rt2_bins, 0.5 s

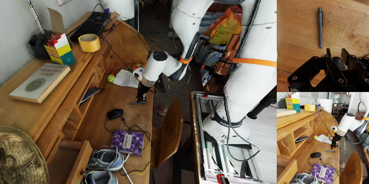R 445 -111 274, 29 -1 -96, -31 94 -10, 32. Camera 327 443 925, 15 -68 -72, -98 -21 0

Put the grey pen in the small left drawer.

0 134 110 106 130 128 130 162
